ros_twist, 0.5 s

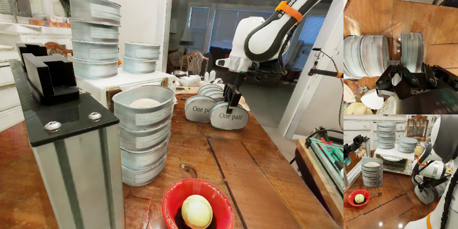R 439 -169 94, -1 0 -100, -36 93 0, 56. Camera 443 549 363, 29 -85 -44, -92 -37 10

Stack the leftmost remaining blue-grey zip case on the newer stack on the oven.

twist: {linear: {x: 0.007, y: 0.005, z: 0.039}, angular: {x: 0.00, y: 0.01, z: 0.00}}
gripper: {position: 0.016}
